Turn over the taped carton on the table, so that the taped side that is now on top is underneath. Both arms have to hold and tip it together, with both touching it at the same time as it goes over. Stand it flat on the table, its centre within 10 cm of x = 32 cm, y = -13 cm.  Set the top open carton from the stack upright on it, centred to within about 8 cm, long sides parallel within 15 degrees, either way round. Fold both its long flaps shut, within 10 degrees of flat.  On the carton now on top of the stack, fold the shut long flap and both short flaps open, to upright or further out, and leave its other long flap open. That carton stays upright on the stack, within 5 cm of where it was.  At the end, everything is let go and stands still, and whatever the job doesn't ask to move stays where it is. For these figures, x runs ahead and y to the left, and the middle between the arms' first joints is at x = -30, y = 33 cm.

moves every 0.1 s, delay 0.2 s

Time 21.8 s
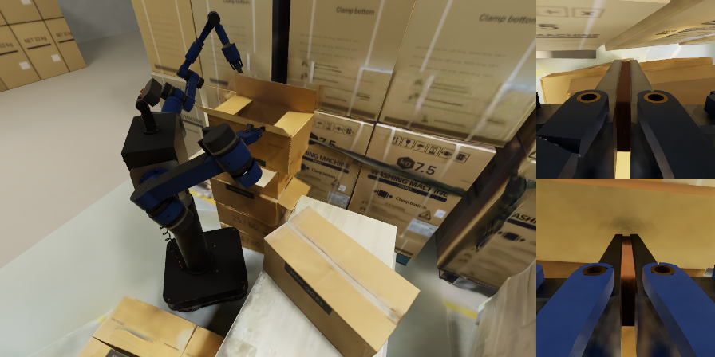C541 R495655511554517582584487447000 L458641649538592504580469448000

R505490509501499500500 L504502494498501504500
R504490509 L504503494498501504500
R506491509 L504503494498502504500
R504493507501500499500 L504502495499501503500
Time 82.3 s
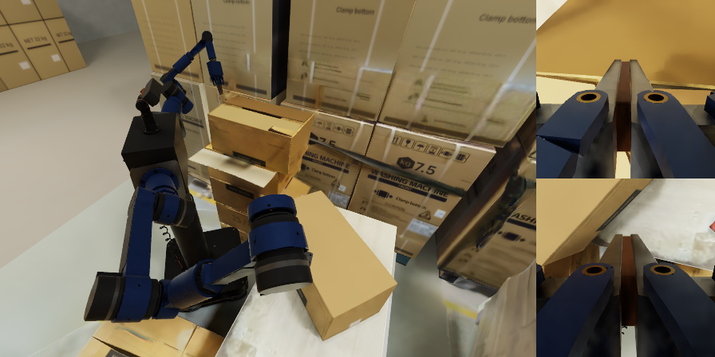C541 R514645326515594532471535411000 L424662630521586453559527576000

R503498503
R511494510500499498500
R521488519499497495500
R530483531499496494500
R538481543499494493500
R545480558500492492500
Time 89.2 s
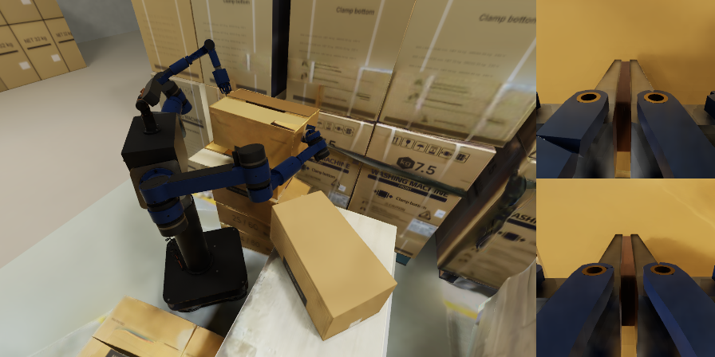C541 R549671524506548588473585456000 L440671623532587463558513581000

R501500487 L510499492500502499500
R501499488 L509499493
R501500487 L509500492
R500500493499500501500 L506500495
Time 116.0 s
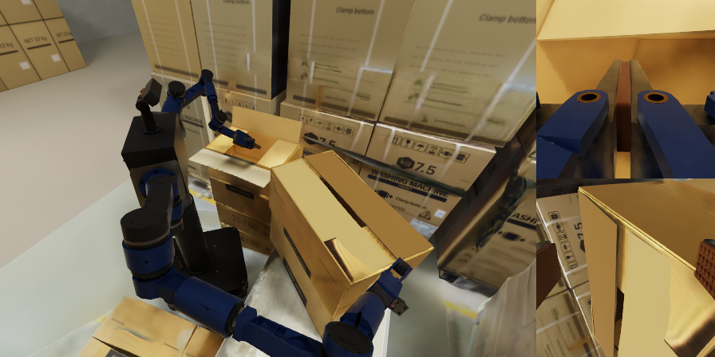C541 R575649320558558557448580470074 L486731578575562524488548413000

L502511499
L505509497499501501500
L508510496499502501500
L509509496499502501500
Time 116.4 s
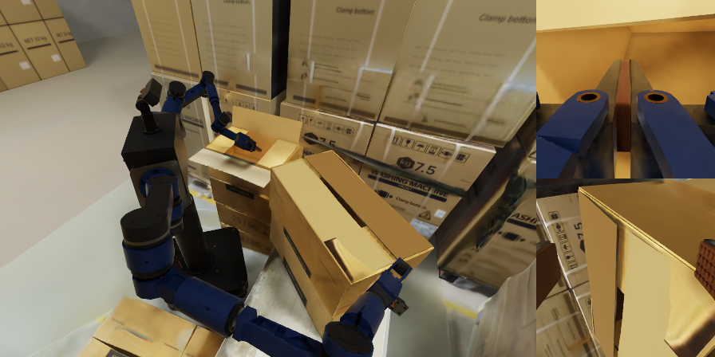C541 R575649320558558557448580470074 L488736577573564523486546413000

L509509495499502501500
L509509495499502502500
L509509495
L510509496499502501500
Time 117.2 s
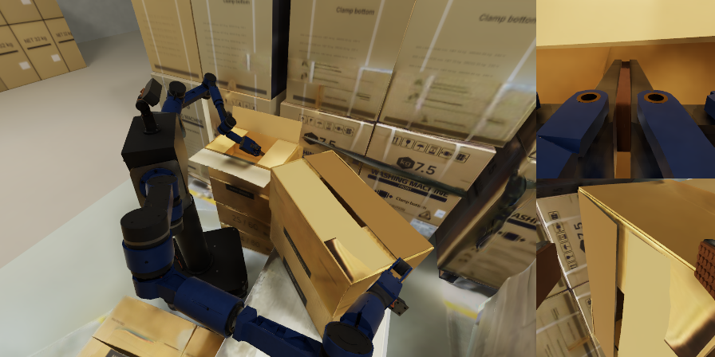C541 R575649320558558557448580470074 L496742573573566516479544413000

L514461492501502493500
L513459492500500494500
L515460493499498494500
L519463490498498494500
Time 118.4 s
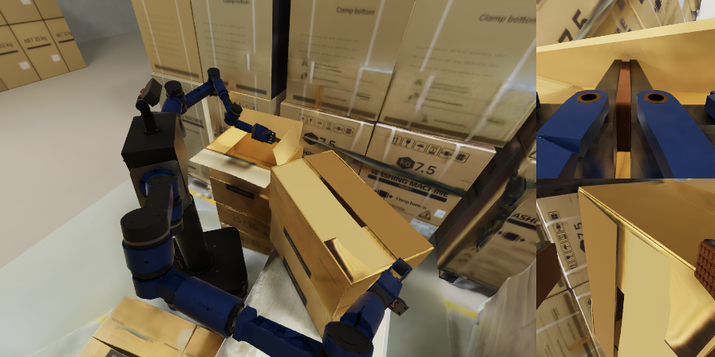C541 R575649320558558557448580470074 L521707560586549514489545411000

L512495494
L511496493499501499500
L512498493
L512500494499500499500
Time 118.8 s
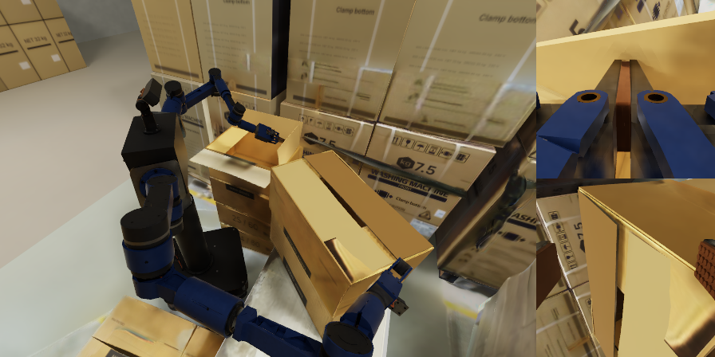C541 R575649320558558557448580470074 L526706557586549513489543411000

L512500493498501499500
L512500493
L512500494
L512501493499501500500
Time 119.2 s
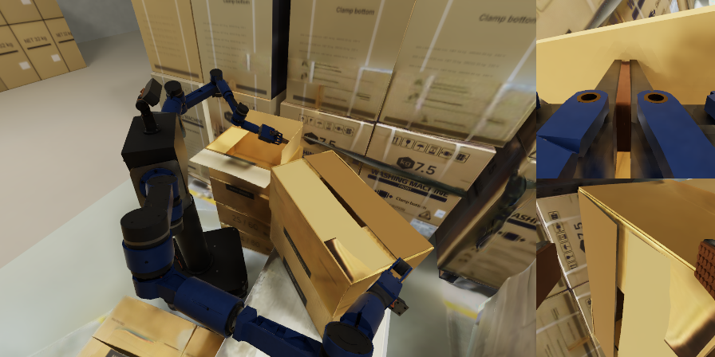C541 R575649320558558557448580470074 L531706555587548511488542410000

L512500493
L509500496
L497481501500499497500
L487462506501497495500
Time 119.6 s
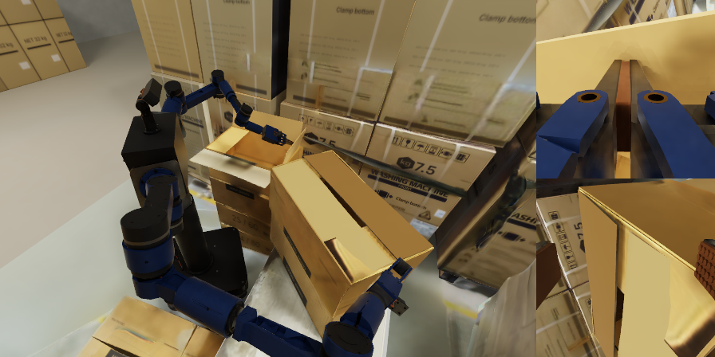C541 R575649320558558557448580470074 L536706552587548510488541410000

L485455509501496495500
L486455507501497495500
L492474504501499497500
L498493501
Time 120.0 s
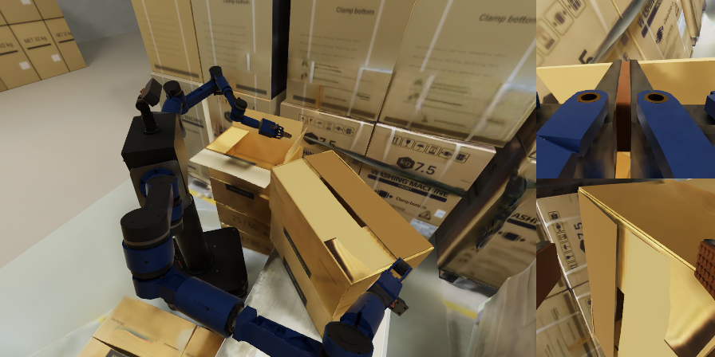C541 R575649320558558557448580470074 L530689554590541514494544410000

hold
hold
hold
L500500501499498500500
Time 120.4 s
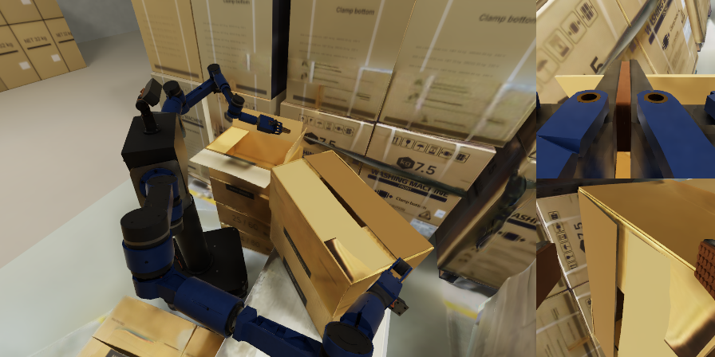C541 R575649320558558557448580470074 L530687555590540515495544410000

L498502504496495501500
L495504507492491501500
L492505511489486500500
L489507513486482501500
L485508515485479500500
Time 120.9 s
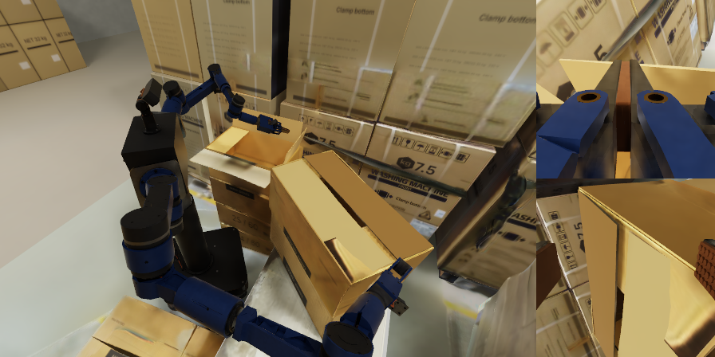C541 R575649320558558557448580470074 L527689559587543522507534406000

L482507515485477499500
L478506515485476498500
L475504514486476497500
L473503512488476497500
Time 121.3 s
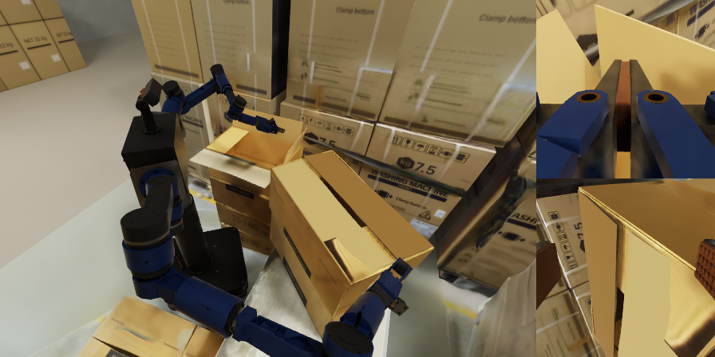C541 R575649320558558557448580470074 L519692566577550540541510409000

L472501511489477496500
L473499509491479495500
L475497508494481495500
L478497506496484496500
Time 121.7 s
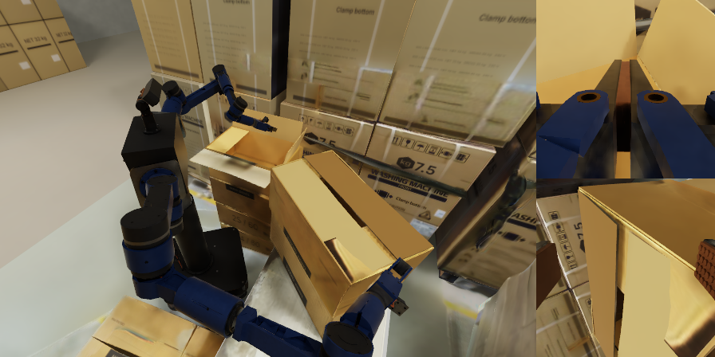C541 R575649320558558557448580470074 L507692572563554556570493429000

L484497504497489496500
L490498501498494498500
L496499500
hold
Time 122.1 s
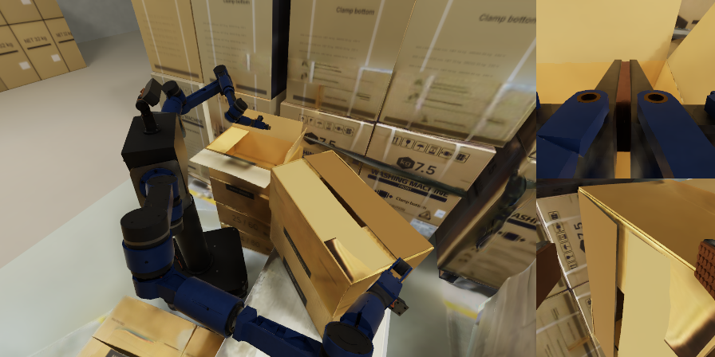C541 R575649320558558557448580470074 L500691573555554564581486443000

hold
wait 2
L498502502499498499500
L494508506498494499500
L489516510496488499500
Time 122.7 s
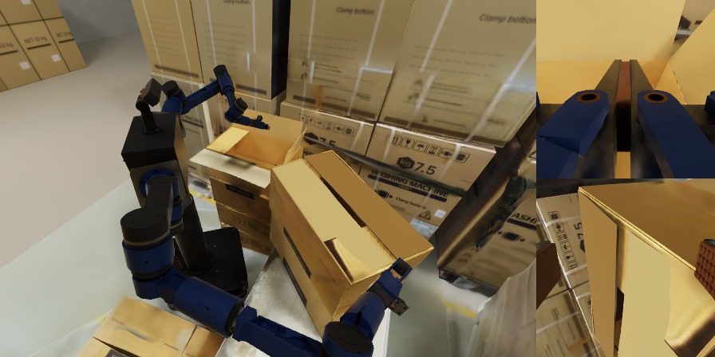C541 R575649320558558557448580470074 L500691574554554564582484444000

L484523514494483499500
L478529518493479498500
L472532519493475497500
L468532519495473497500
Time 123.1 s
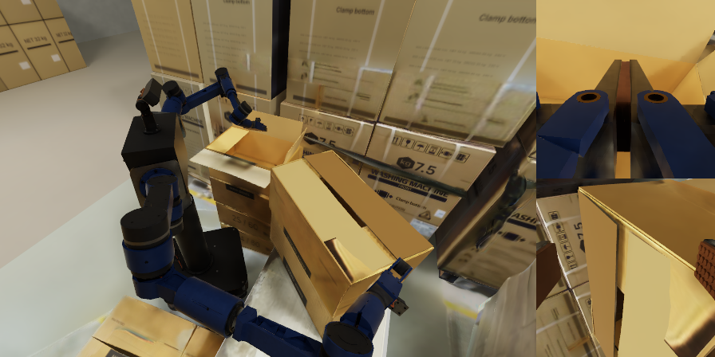C541 R575649320558558557448580470074 L493700580539558571592478468000

L463532518497471497500
L461530516498471496500
L461528514500471495500
L461524512502473496500
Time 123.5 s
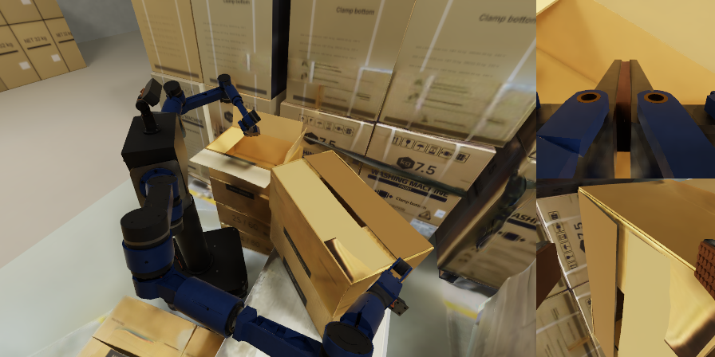C541 R575649320558558557448580470074 L478714588510562578595470512000

L463520509504476497500
L467516507505478497500
L472513504505482498500
L480509503504488499500
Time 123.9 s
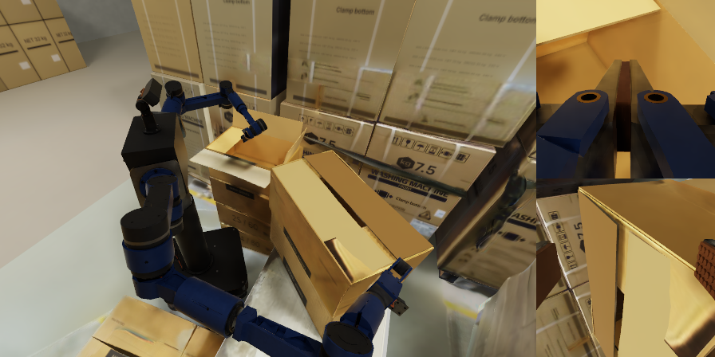C541 R575649320558558557448580470074 L462722592483558580581463545000

L489505501502493499500
L496502500
hold
hold
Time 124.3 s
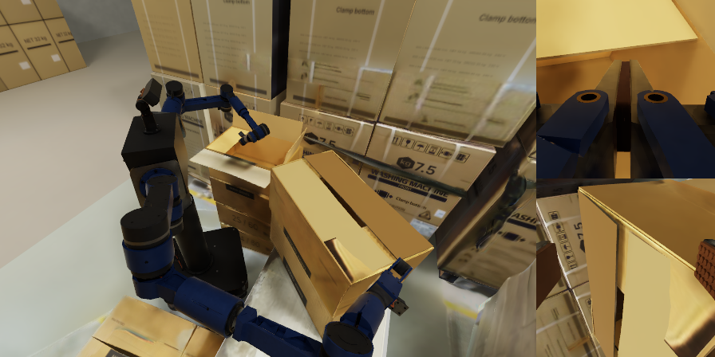C541 R575649320558558557448580470074 L457725593474555579575460553000

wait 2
L498505500
L497511501
L496514501499500500500
L496514501
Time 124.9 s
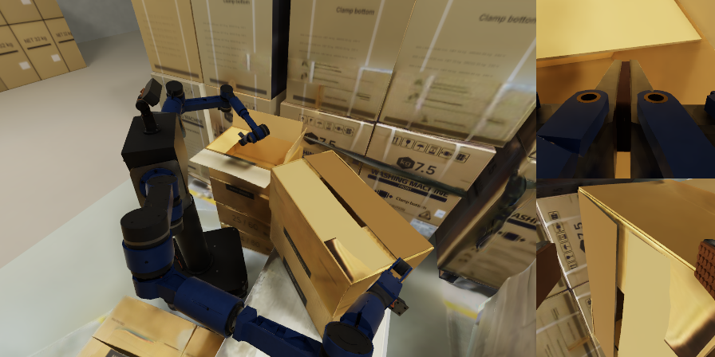C541 R575649320558558557448580470074 L456727593473555579575460553000

L496514501499499501500
L497514500498499501500
L497514501
L497510501
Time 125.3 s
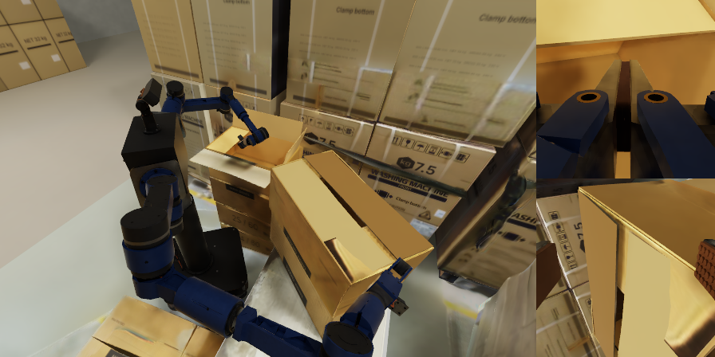C541 R575649320558558557448580470074 L454733593472557578574462555000

L494509502
L491509504499499500500
L490509505499498501500
L490508505
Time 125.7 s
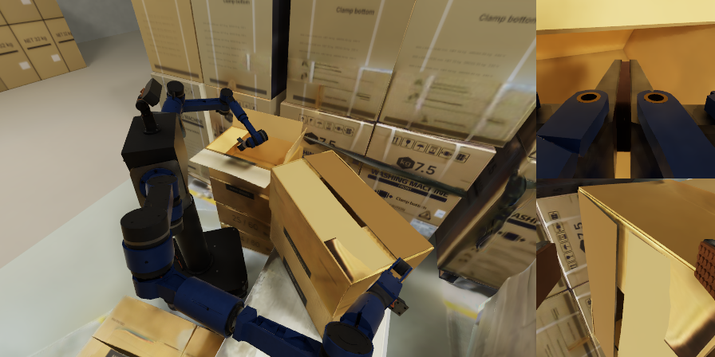C541 R575649320558558557448580470074 L452737593472557577574462555000

L490509505500498501500
L490510505
L490510504500498501500
L493506503
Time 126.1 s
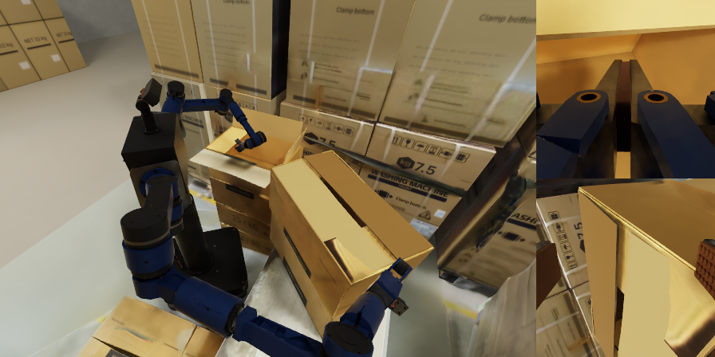C541 R575649320558558557448580470074 L448741595469557576573463557000

L486490508501497502500
L475477513503494503500
L479468511504496503500
L487462507504498502500
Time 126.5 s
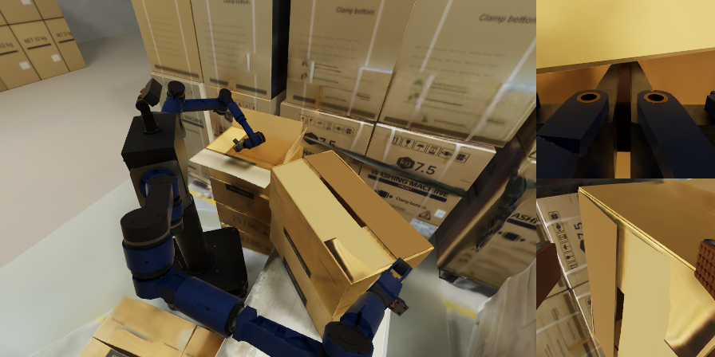C541 R575649320558558557448580470074 L441738599463555575571464560000

L489462506503501502500
L487462507502503502500
L483465509502503502500
L480467511502503503500
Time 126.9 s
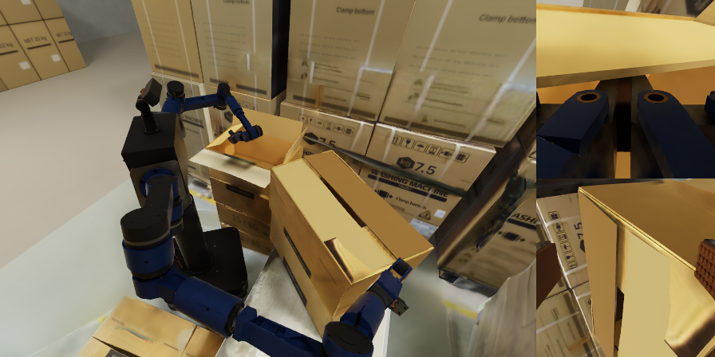C541 R575649320558558557448580470074 L435722602462549578573464558000

L476472513502502504500
L472475515503502504500
L479485511502501502500
L486494507
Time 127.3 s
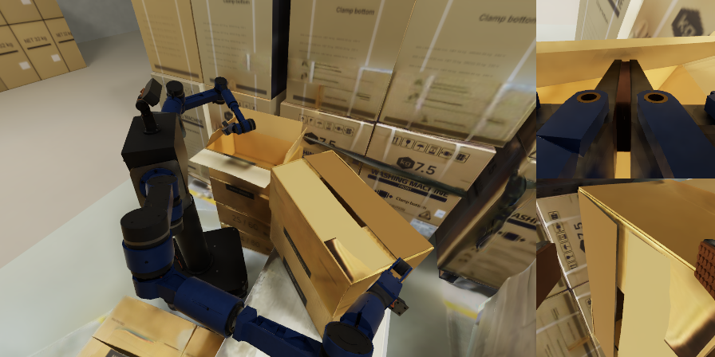C541 R575649320558558557448580470074 L424709607463544582577466554000

L488496507500500502500
L488496507
L488496506501500501500
L488496506501500502500
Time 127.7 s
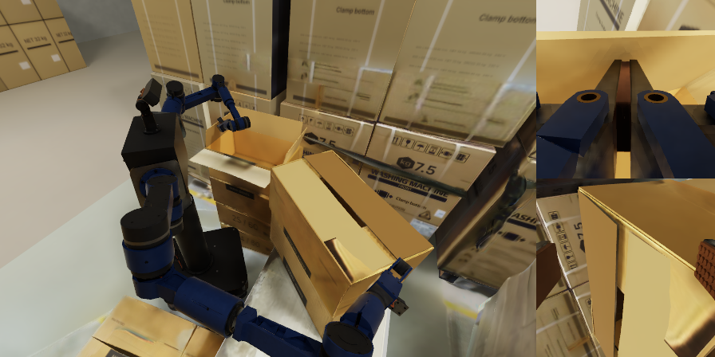C541 R575649320558558557448580470074 L419706610462543582578467554000

L488497506
L488498506501500501500
L488500506501499502500
L487500506
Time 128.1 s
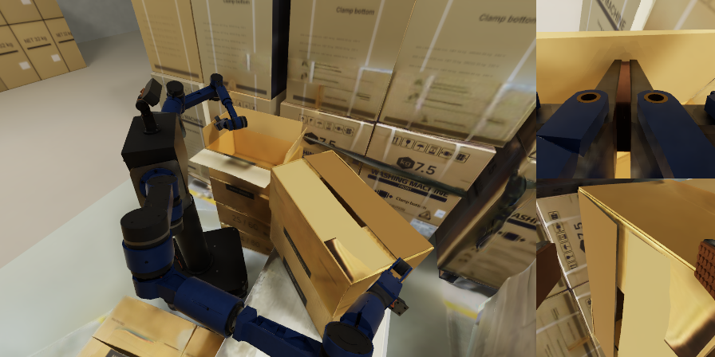C541 R575649320558558557448580470074 L414705613461541582579468553000

L487500506
L488500506501499501500
L487500507
L487501507501499502500
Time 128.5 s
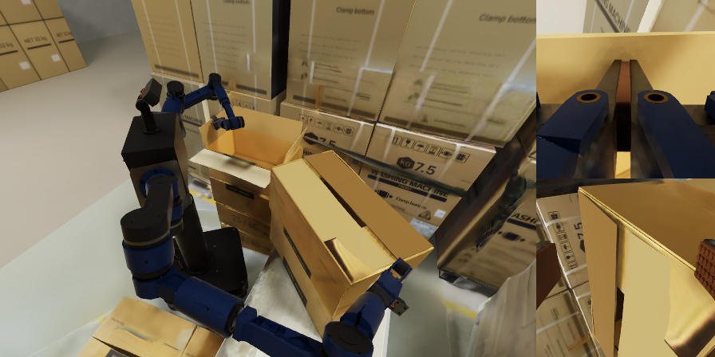C541 R575649320558558557448580470074 L408705615459540582578469554000

L491500504
L505484497501501501540
L517468492502502501540
L522465490502501500540
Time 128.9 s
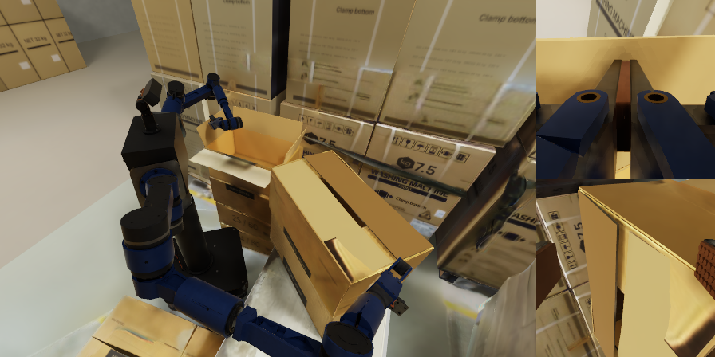C541 R575649320558558557448580470074 L405702617458537583579470554007

L522464489502502500540
L522464489503502500535
L522464490503502500524
L512480494501501499510
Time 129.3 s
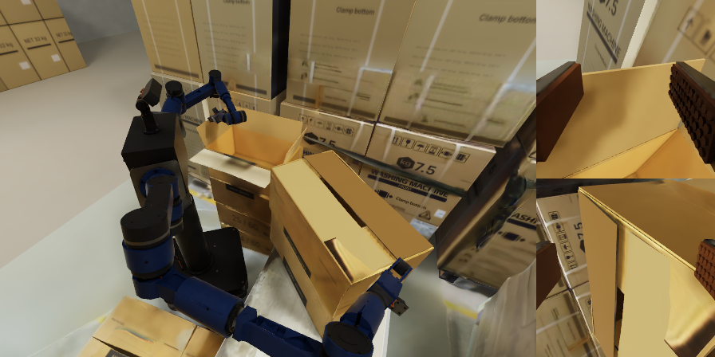C541 R575649320558558557448580470074 L415687613459533585580468551066

L503495498
hold
hold
hold
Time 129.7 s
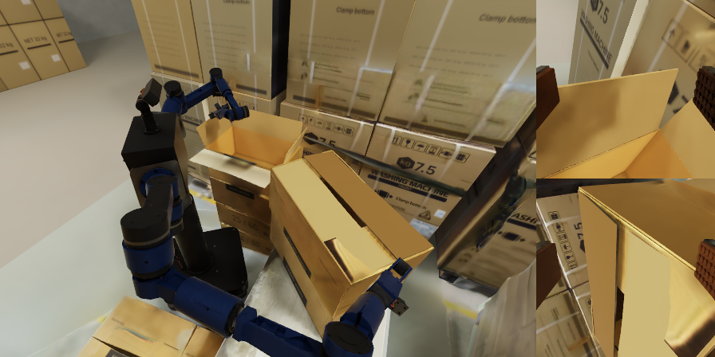C541 R575649320558558557448580470074 L418681611460533586581468549074

hold
hold
hold
hold
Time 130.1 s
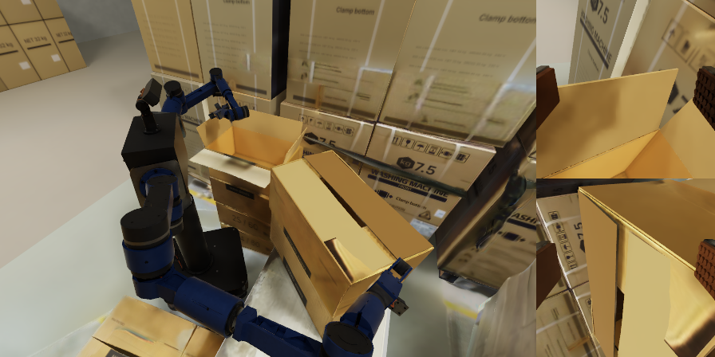C541 R575649320558558557448580470074 L418681611460533586581468549074

hold
hold
hold
hold
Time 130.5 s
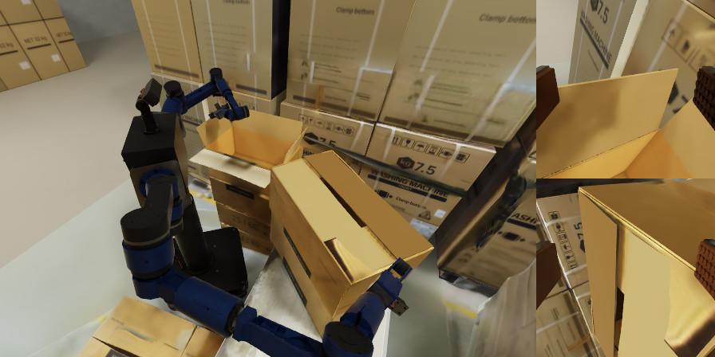C541 R575649320558558557448580470074 L418681611460533586581468549074

hold
hold
hold
hold
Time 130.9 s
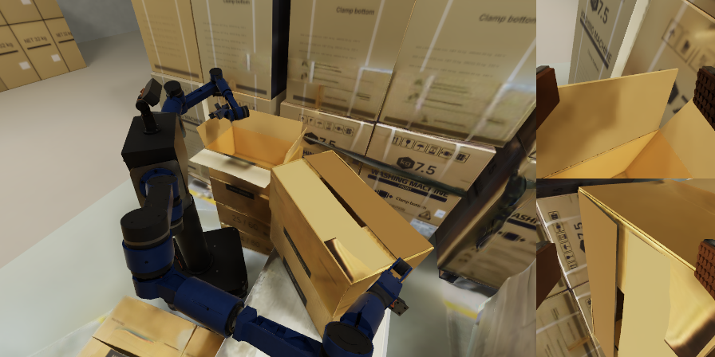C541 R575649320558558557448580470074 L418681611460533586581468549074

done
